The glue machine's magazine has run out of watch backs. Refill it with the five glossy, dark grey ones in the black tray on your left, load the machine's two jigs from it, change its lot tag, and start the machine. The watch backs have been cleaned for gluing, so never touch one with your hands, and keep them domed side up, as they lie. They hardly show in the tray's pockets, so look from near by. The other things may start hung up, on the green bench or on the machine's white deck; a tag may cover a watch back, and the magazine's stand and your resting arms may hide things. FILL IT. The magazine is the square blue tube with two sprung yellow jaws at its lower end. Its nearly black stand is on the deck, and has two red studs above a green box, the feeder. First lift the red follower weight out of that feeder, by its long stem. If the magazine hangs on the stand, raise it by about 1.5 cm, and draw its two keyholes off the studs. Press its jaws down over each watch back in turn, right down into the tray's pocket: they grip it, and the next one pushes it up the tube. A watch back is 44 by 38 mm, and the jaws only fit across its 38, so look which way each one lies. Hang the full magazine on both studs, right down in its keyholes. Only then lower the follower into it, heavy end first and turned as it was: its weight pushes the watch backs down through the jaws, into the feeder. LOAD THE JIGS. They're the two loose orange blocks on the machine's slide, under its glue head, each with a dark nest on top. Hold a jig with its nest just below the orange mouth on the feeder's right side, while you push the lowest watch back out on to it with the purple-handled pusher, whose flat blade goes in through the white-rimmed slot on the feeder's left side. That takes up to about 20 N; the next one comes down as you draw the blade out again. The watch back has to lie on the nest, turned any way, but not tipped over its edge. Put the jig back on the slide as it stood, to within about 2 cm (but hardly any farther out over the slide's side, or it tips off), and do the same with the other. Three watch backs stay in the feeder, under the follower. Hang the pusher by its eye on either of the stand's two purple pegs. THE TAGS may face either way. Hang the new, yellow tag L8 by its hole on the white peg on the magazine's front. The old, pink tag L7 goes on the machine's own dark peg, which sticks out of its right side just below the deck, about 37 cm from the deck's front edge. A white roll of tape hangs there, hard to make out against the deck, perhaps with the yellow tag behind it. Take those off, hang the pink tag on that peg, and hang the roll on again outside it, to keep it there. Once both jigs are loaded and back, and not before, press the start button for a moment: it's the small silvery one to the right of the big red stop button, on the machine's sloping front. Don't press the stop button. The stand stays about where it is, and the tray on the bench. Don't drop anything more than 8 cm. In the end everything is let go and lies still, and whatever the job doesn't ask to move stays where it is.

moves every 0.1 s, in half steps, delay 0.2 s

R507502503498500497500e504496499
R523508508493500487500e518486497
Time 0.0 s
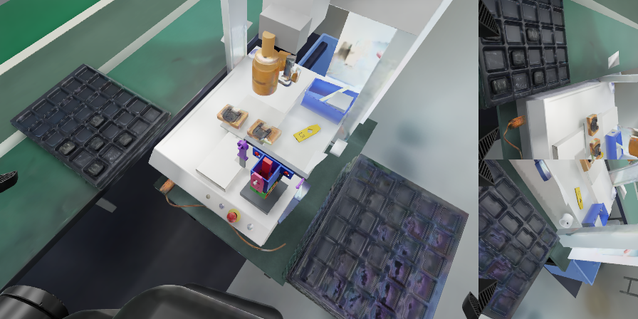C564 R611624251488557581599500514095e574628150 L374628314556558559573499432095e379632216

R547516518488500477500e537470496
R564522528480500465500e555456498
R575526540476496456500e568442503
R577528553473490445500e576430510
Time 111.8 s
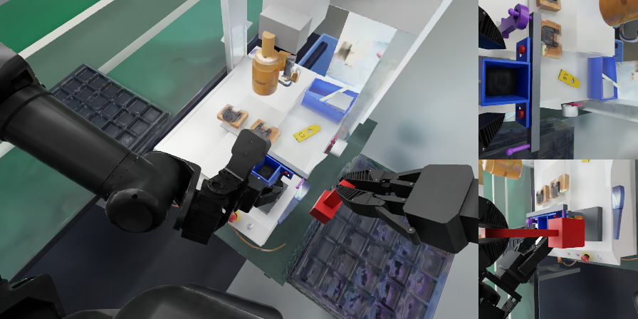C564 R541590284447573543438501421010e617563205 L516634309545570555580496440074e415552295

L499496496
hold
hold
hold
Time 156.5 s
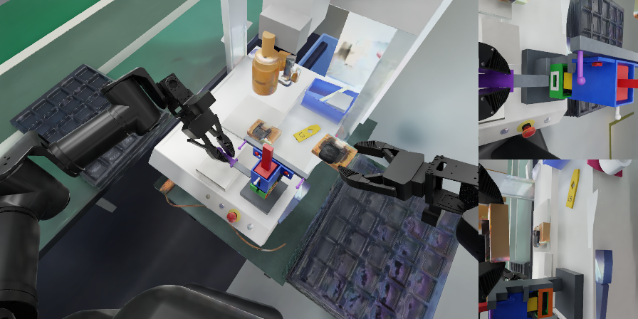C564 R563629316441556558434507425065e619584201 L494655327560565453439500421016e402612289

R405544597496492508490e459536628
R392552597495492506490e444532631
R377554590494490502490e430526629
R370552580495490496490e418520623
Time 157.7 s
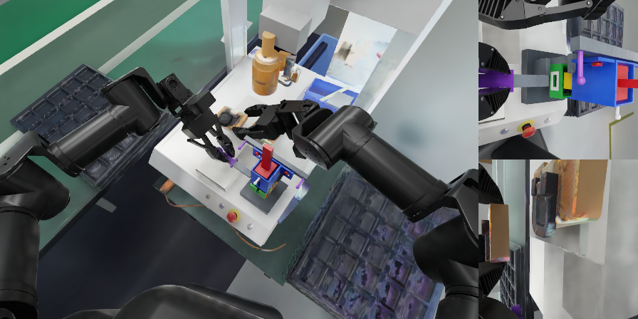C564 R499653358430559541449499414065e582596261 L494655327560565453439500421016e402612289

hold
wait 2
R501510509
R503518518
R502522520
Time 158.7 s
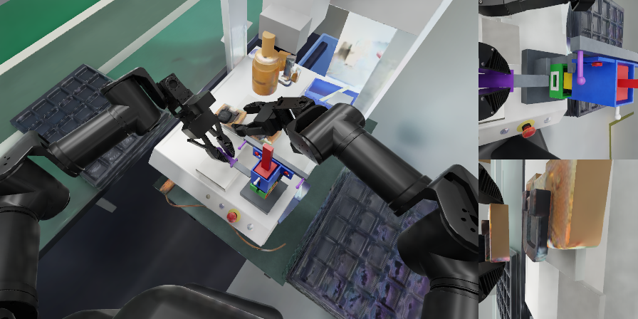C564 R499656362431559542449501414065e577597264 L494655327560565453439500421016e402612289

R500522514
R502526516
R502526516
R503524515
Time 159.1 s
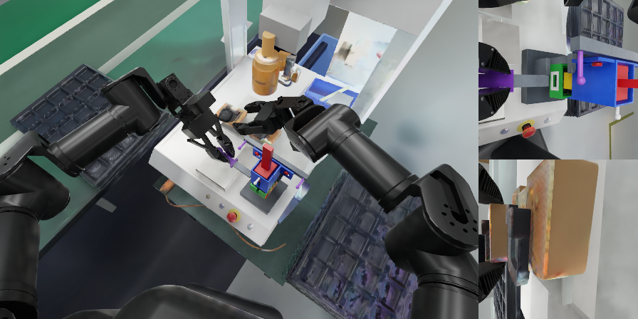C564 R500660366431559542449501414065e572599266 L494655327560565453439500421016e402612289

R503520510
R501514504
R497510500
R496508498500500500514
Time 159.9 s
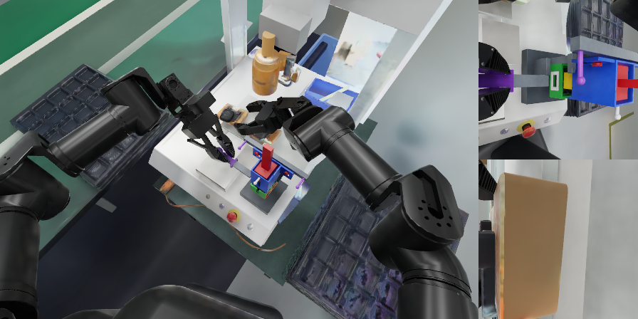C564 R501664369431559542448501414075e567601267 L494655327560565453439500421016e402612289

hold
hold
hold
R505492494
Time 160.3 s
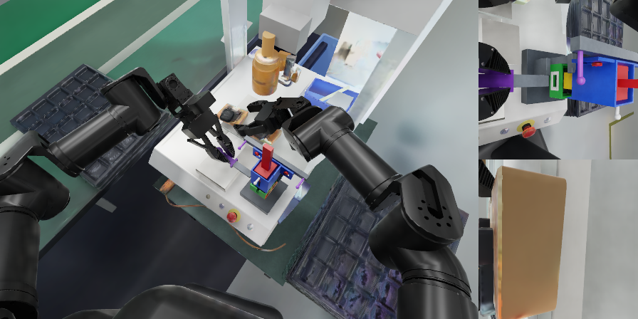C564 R500664369431559542448500414078e567601267 L494655327560565453439500421016e402612289

R509482489
R512474486
R510472486
R510470486
R508470487
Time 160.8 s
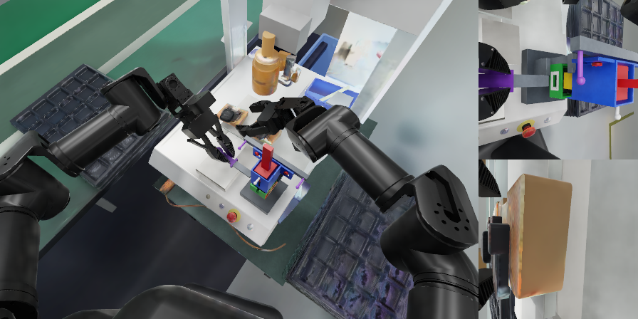C564 R502662367432560542448501414078e572599266 L494655327560565453439500421016e402612289

R506478491
R500488497
R500496500
hold
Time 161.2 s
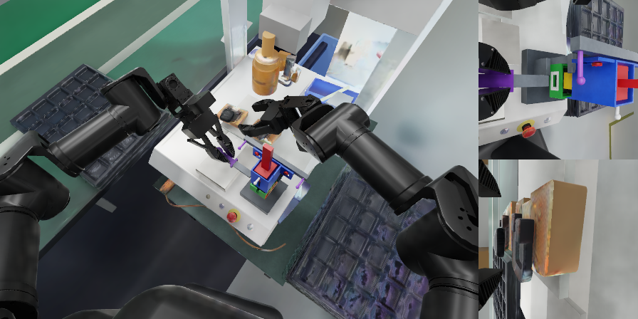C564 R504658365432560542449501414078e576597264 L494655327560565453439500421016e402612289

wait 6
R510490483502492496500e518490494
R528474446505478489500e553468477
R535472436505476487500e562462473
R518486463504488492500e533478484
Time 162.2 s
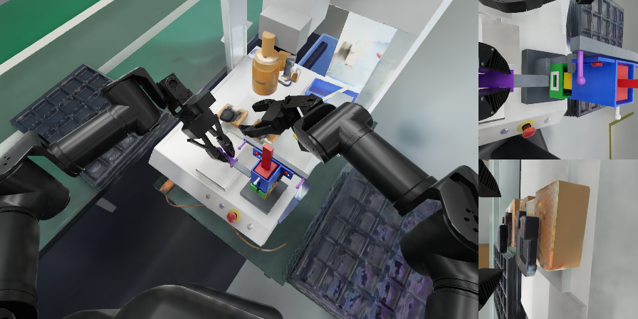C564 R505655362431561539452502412078e579596263 L494655327560565453439500421016e402612289

R500500486
R497504495
hold
hold
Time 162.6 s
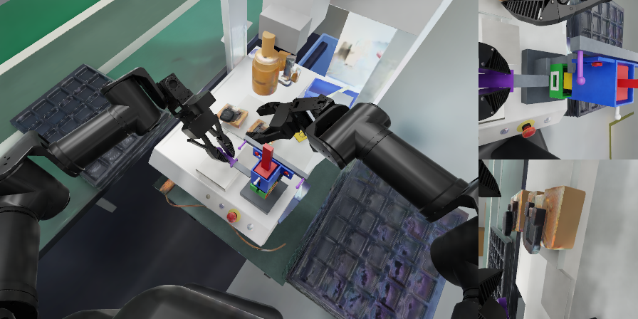C564 R509653355431563535459506409078e586591260 L494655327560565453439500421016e402612289

hold
R528504495497504500500e515500490
R588510482492512503500e549498462
R634514468490520503500e576498438
R614516467491518501500e564498442
R544506479497508502500e529500472
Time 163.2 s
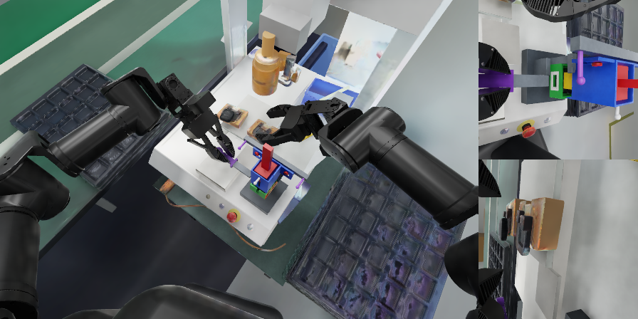C564 R520653353432563537454503411078e591591256 L494655327560565453439500421016e402612289

R501500492
R495502496
hold
hold
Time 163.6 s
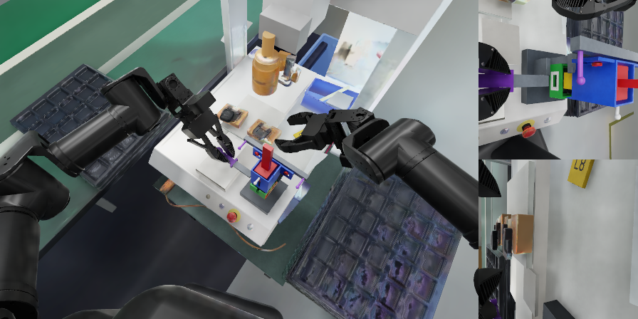C564 R530654350434564540449500414078e598591250 L494655327560565453439500421016e402612289

R497512502500500500493
R493520505498500501493
R493526505498500501494
R493524505
R495520503
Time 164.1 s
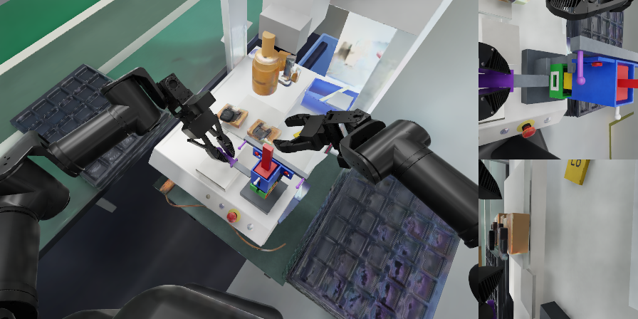C564 R529657350433563539449500414073e597592251 L494655327560565453439500421016e402612289

R494516502
R495516503
R497512502
R498510504
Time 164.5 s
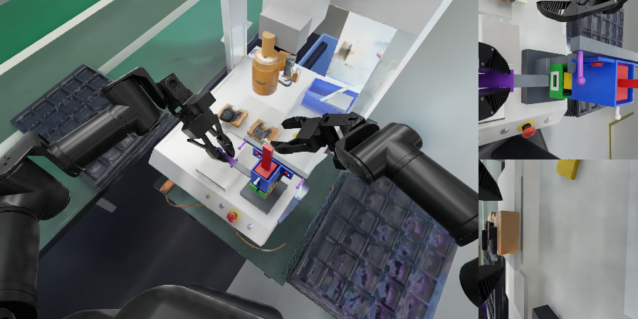C564 R528660351433563539449499414072e595594252 L494655327560565453439500421016e402612289

R497510507
R495512503
R498508501
R501504502500502497468
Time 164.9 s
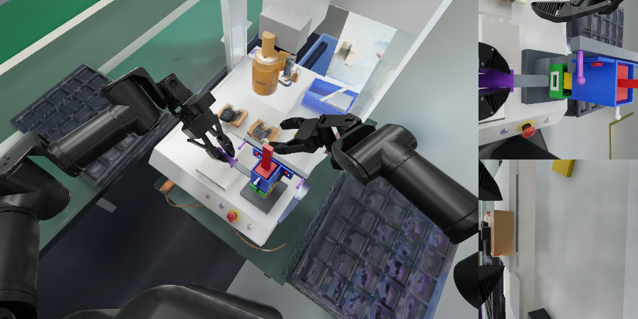C564 R527662351433563539449499414072e594595252 L494655327560565453439500421016e402612289

R501502502500502497468
R497500500500500500474
R500498500500500500487
R500498500500500500487
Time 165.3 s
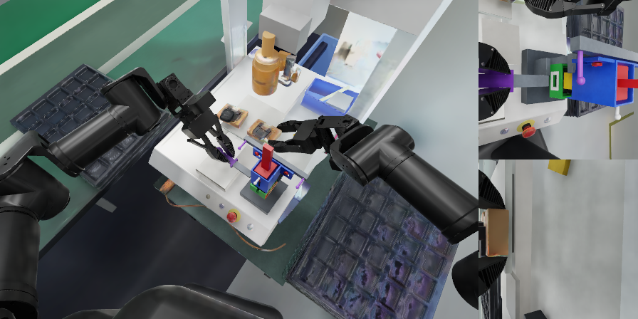C564 R527663352434564540448500414054e594595252 L494655327560565453439500421016e402612289

R500498500500500500487
R500486497
R501474494
R499466496
R499476498
R500488500
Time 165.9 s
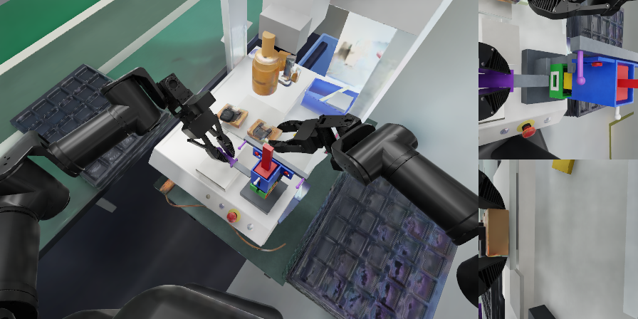C564 R527661350434564539448499414054e595594252 L494655327560565453439500421016e402612289

R501496502
R501496502
R500496503
R500496503
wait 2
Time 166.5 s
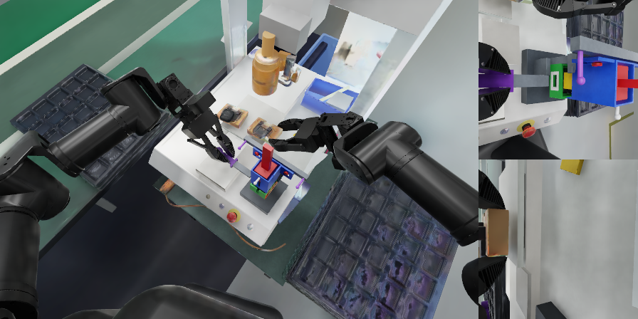C564 R527659350434564539448499414054e596593251 L494655327560565453439500421016e402612289

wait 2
R514500492e509496491
R548498471501498494490e532480472
R592498439499496488490e557462445
R615496410496496488490e571452417
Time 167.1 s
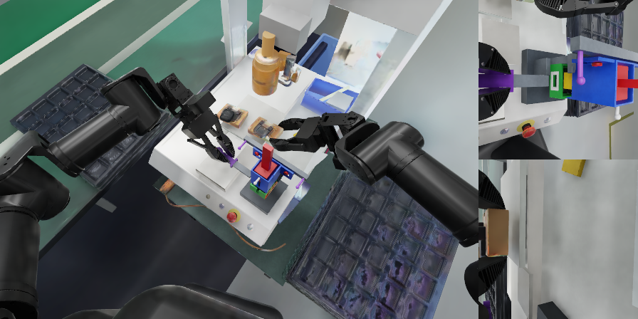C564 R529658349434564540448500414054e598592249 L494655327560565453439500421016e402612289

R617496385494498492490e573450396
R599498370493498497490e565456385
R570496374492500503490e550468388
R540496395492500506490e534482407
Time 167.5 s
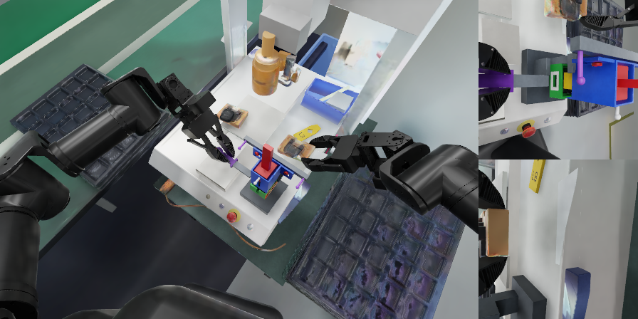C564 R551657331438569537449501414054e610583233 L494655327560565453439500421016e402612289

R514496431496500505490e519492440
R503498470e507496475
R499500491
hold
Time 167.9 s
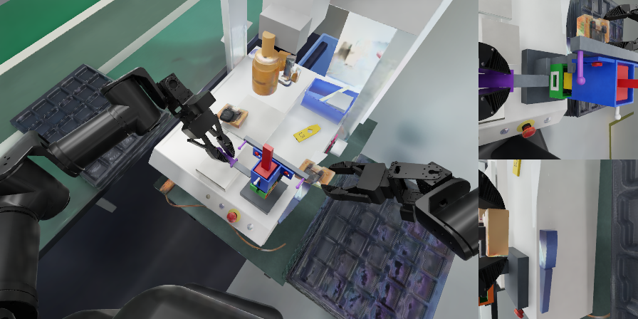C564 R559656313436568535449497414054e617579217 L494655327560565453439500421016e402612289

hold
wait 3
R484514482501498502490e501504492
R445538443505496504490e506510474
R412550408506496505490e509516457
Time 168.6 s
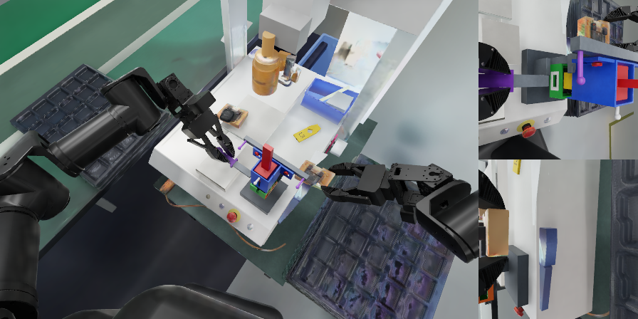C564 R559656312436568536449497414054e617579215 L494655327560565453439500421016e402612289

R416538410505496507490e507514461
R455516454502496506490e502506482
R488504487
hold
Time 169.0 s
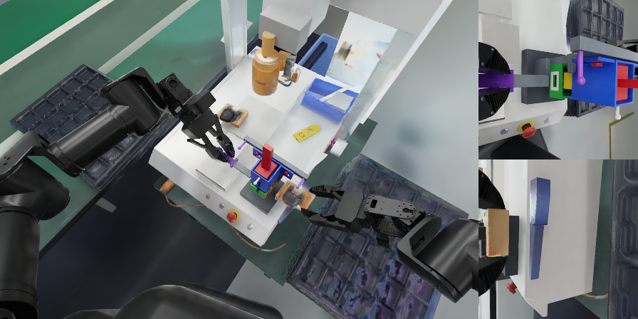C564 R546663300434564538450500413054e618581209 L494655327560565453439500421016e402612289

hold
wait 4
R495502506500502497490 L503500498
R489502513500504497490 L505500497
R479496512 L505500494
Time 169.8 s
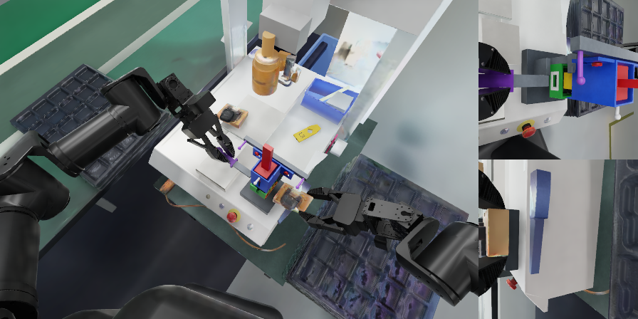C564 R545663298433564537451499413054e618582209 L494655327560565453439500421016e402612289

R479496512 L505500494
R481496511 L505502494
R485496510 L507502495
R491494511 L509502491
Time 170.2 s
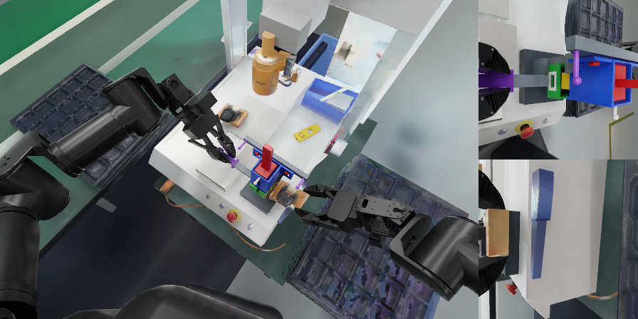C564 R542664300434565538450500413054e618581212 L495654327560565454439500421016e402612289

R491494509 L512502489
R491492509 L512502489
R491490509 L512502489
R495490506 L515500487
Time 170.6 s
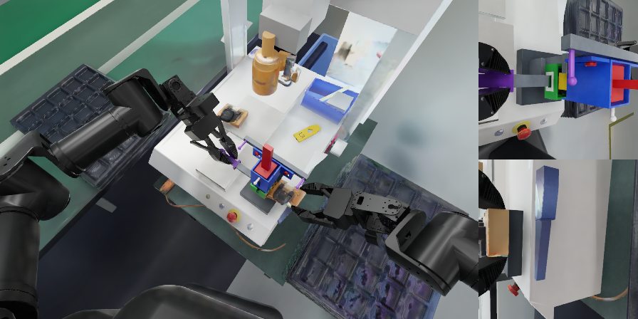C564 R540663302434565538450500413054e617581215 L497654326560565454439500421016e402613289

R496494505 L520500483
R497496502 L517500486
R497496502 L515500487
R498496504 L513500488
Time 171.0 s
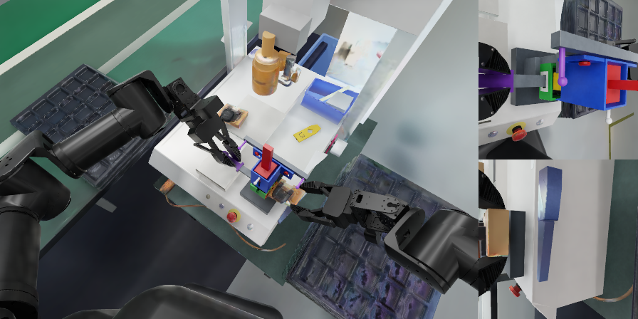C564 R539663302434565538450500414054e617581215 L499654324560565454439500421016e403613289

R498496504 L515500487
R497496502 L515500487
L513502488
L513502488
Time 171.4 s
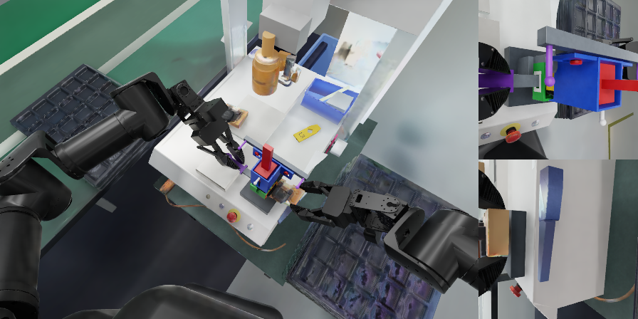C564 R539662302434565538450500414054e617581215 L501654322560565454439500421016e403613289

L512500489
L510500490
L510502490
L510502490
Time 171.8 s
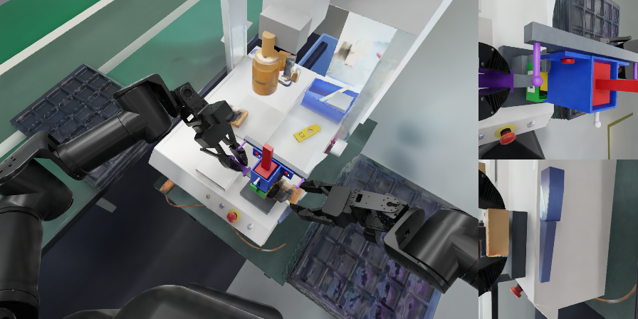C564 R539662303434564538450500414054e617581215 L503654320560565454439500421016e404613289

L509502491
L507500493
L507502493
L505502494
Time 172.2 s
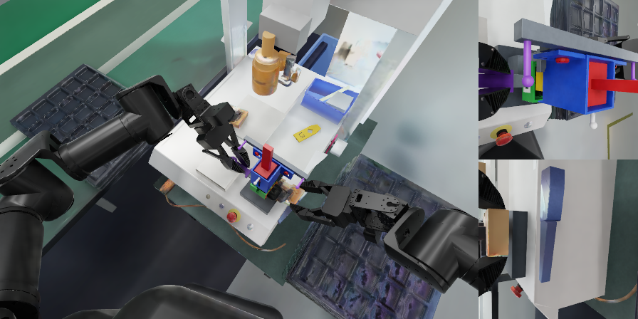C564 R539662303434564538450500414054e617581215 L505654319560565454439500421016e404614289

L505502494
L505502494
L507500493
L505502494
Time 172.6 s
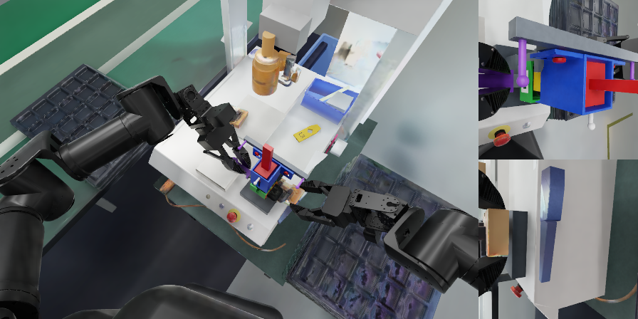C564 R539662303434564538450500414054e617581215 L506654319560565454439500421016e404614289

L505502494
L505502494
L507500493
L505500494
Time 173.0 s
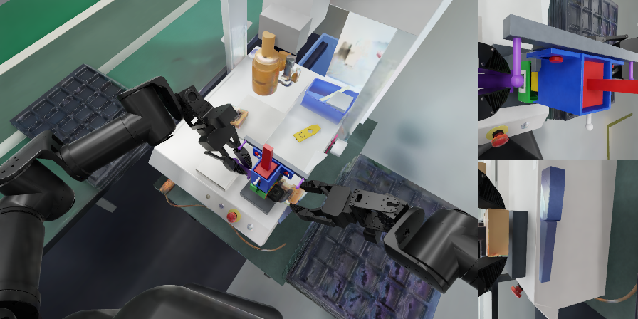C564 R539662303434564538450500414054e617581215 L506654318560565454439500421016e404614289

L505502494
L507502495
L507502493
L505502494
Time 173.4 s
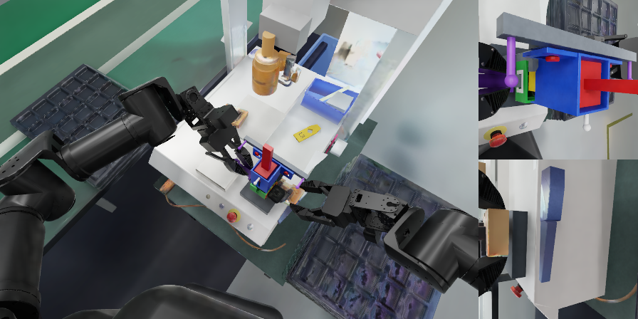C564 R539662303434564538450500414054e617581215 L507654317560565454439500421016e404614289

L504500495
L502502496
hold
hold
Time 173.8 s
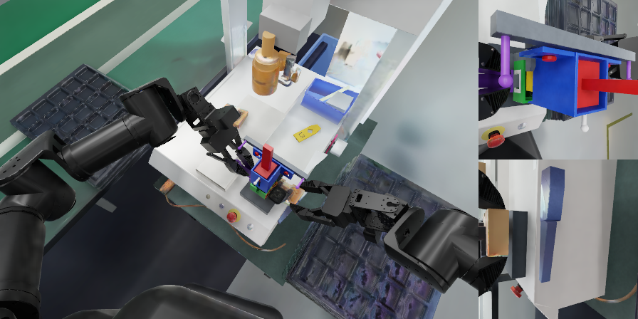C564 R539662303434564538450500414054e617581215 L508654317560565454439500421016e405614289

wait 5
R503502498 L491500509
R507504495 L482500516
R507506495 L482500516
R507508493 L478500518
R509508491 L478500518
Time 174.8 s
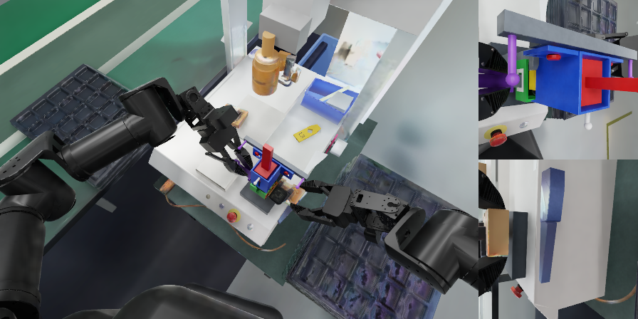C564 R539662303434564539450500414054e617581215 L507655317560565453438500421016e405614289

R509510491 L480500520
R509508491 L481498518
R509506491 L480498517
R510504493 L480498517
